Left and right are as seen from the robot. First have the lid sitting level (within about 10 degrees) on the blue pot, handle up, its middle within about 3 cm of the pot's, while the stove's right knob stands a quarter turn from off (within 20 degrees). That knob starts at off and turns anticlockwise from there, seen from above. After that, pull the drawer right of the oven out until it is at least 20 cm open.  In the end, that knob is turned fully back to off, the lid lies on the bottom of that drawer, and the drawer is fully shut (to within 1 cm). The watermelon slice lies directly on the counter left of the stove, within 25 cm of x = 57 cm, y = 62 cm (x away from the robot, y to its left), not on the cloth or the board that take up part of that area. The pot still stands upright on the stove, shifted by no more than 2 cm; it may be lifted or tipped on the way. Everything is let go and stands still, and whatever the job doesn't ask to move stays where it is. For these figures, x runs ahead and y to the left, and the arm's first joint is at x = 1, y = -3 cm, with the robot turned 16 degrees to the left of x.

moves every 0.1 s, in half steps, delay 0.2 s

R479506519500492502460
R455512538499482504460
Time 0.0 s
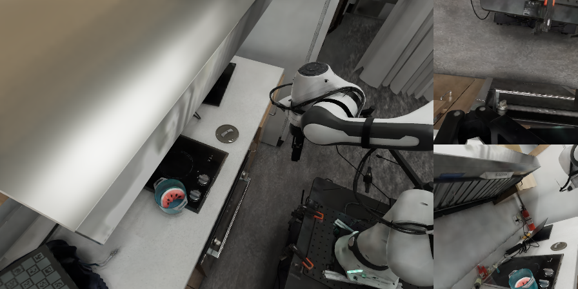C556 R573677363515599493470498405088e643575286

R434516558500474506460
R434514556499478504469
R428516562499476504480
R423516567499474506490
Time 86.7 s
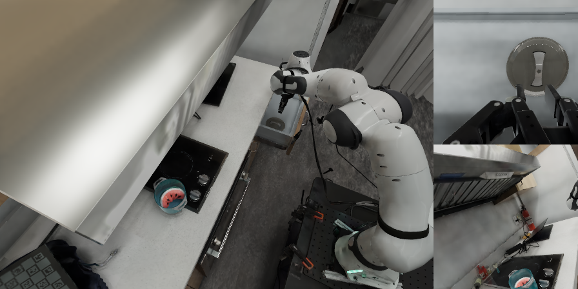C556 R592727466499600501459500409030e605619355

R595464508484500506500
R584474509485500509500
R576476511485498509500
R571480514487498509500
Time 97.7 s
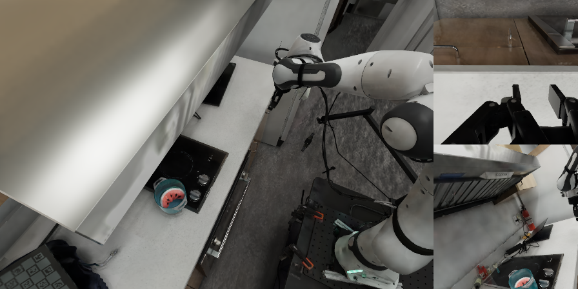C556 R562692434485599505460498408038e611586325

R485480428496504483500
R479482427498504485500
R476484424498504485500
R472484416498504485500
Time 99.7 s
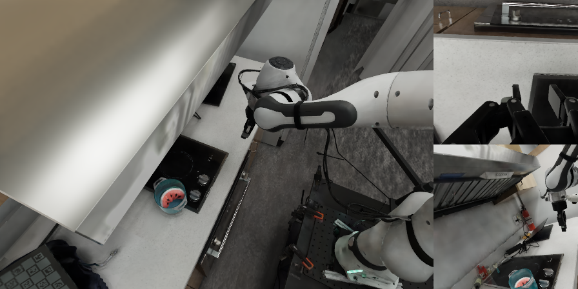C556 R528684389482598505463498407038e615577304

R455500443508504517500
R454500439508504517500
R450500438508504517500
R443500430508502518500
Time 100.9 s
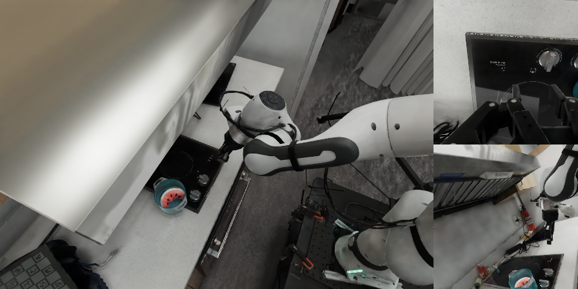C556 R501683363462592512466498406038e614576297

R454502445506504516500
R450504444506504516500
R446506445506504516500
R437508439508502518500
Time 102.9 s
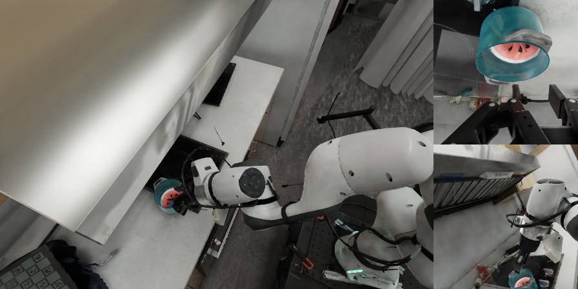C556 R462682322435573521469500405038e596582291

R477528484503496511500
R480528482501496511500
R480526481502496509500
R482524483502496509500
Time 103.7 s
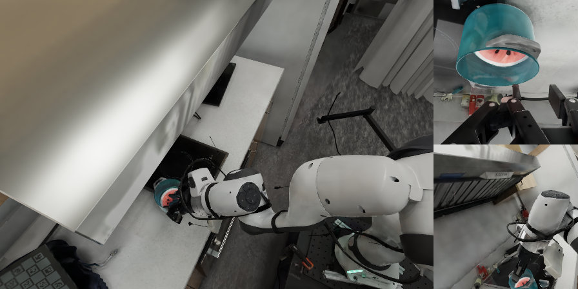C556 R458688320431569523470501405038e588586282

R490502491499498506500
R492500492499498506500
R492498492499498506500
R494498492
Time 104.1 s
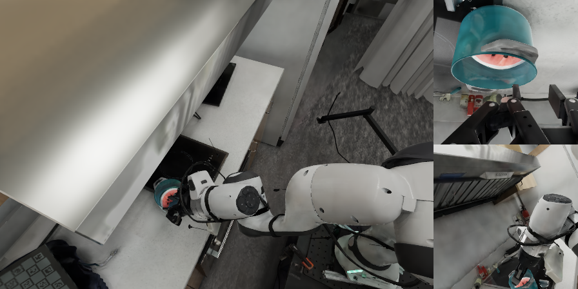C556 R458689319431569523470501405038e586588280

R494502492
R496502493
R497502495
hold
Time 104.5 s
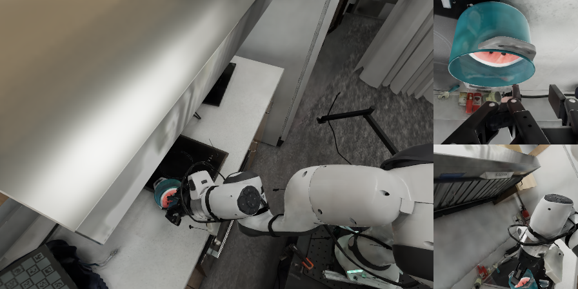C556 R457689319429567522471500404038e585588279

hold
hold
hold
hold
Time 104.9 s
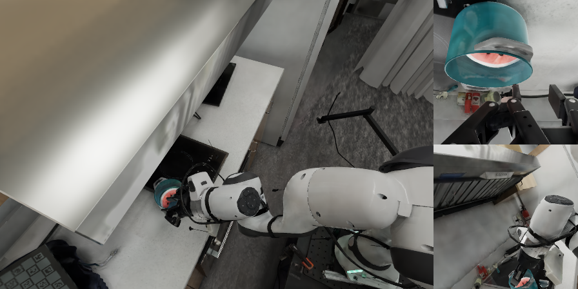C556 R457689319429567522471500404038e584589279

hold
R494516500
R489530503500496500500
R487532503
R482538506
R480536505
R480532505
R481528503
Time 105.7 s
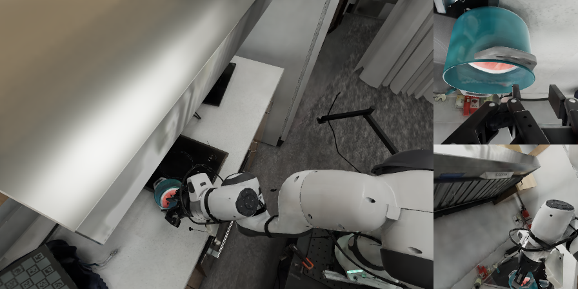C556 R455693319429567521472501404038e581591278

R485520502
R485518502
R485518502
R485518502
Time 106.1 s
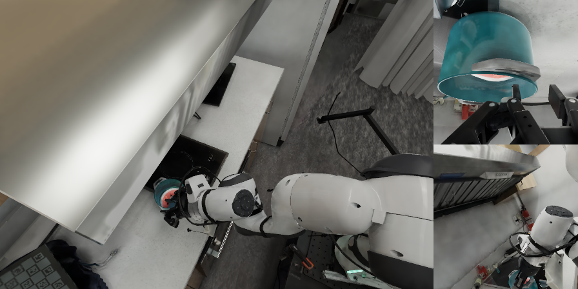C556 R454697320429567521472501404038e578594278

R485518502
R487514501
R489510501
R491506502
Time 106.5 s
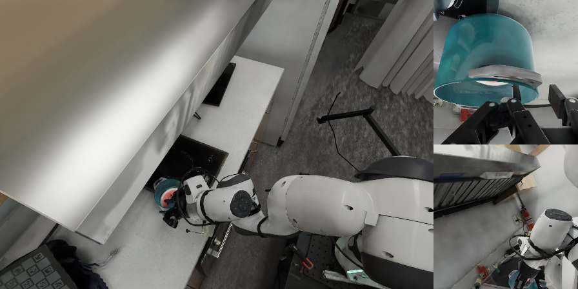C556 R453699320429567521472501404038e576595278

R494504500
R496502501
R496502501
R496502501
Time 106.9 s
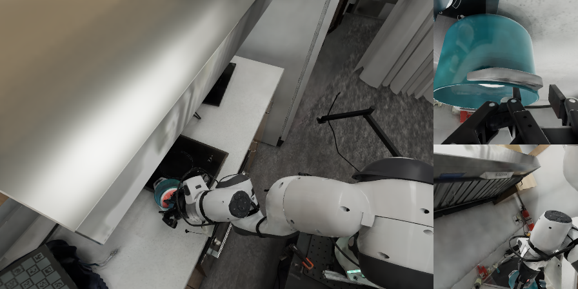C556 R452699320429567521472501404038e575596278

hold
hold
hold
R502500500500498498462
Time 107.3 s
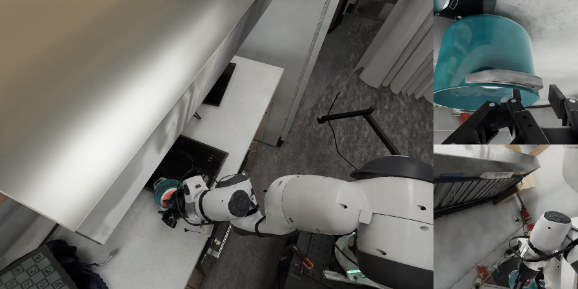C556 R452700320429567521472499404038e575596279

R502500500500498498462
R502500500502498499465
R504498501502498499476
R502498499502498499486
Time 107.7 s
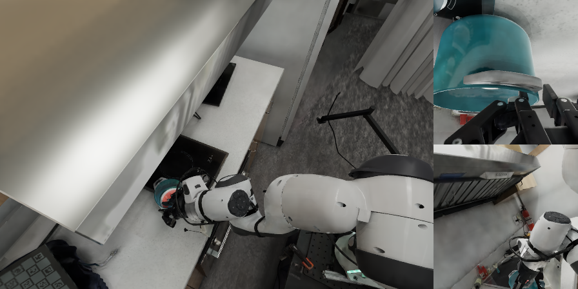C556 R451700320429567520472499404014e575597279

R502498499500500500495
R502498499500500500495
R502498499500500500495
R502498499
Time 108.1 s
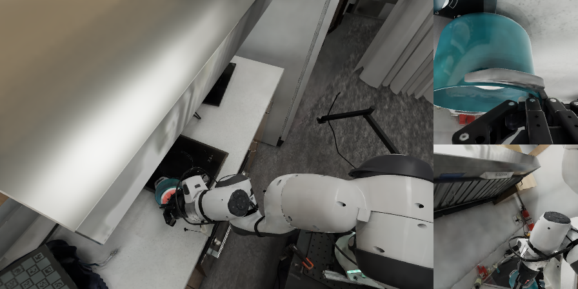C556 R451700320428567520473500404006e575597280

R502498499
R502498499
R502498499
R502498499
R502498499
R504498499
R504498501
R503498503
R503500503
R504500501
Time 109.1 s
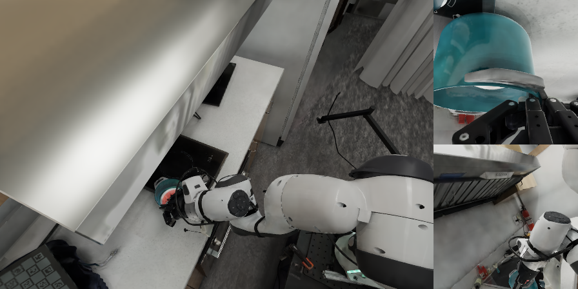C556 R451700320428567520473500404006e575596279

hold
hold
R500456492492504498495
R495414486484506496495
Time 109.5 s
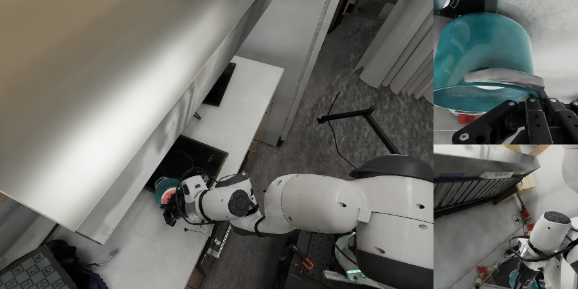C556 R451700320429567520473500404006e576596280

R490406475475510494495
R486400476474512496495
R480406472474514496495
R483430471477514494495
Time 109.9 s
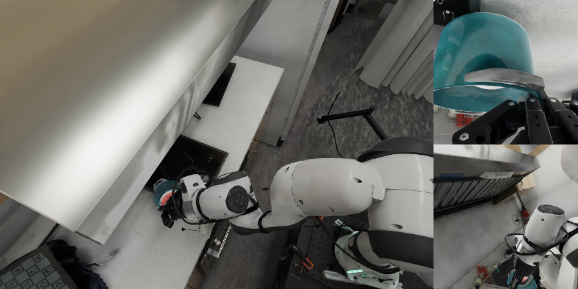C556 R451693316430570516471493405006e581591287

R475452452471514491495
R469468436466516489495
R469480443469514490495
R465484435469514490495
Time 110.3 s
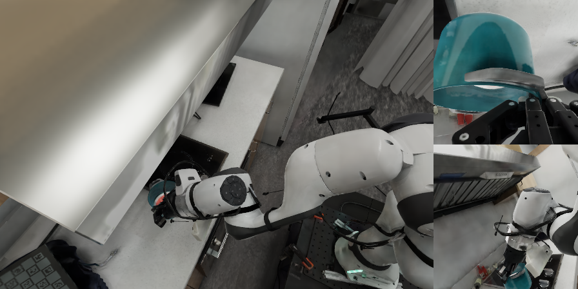C556 R449681309433573510464479409006e590586297

R461488432468514490495
R458490430466514489495
R452492422463514491495
R448496419463516491495
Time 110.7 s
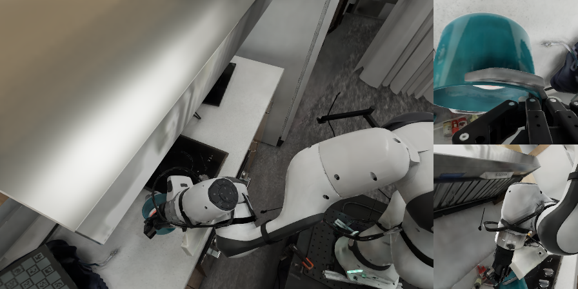C556 R446678299436576504458469415006e590585297

R444500418461516490495
R442504413457518489495
R439504408453520488495
R444506420457518489495
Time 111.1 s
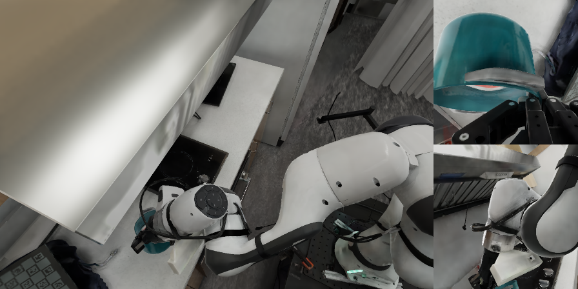C556 R442676287438579496452459422006e588587296

R444508420453520488495
R443512417450522487495
R440520412444524486495
R437528408442524485495
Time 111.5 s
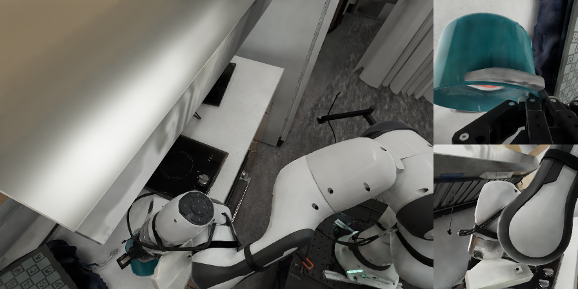C556 R437676274441579485444446437006e583591297

R447524431453520488495
R447530439453520488495
R449534442450522487495
R451538450444524486495
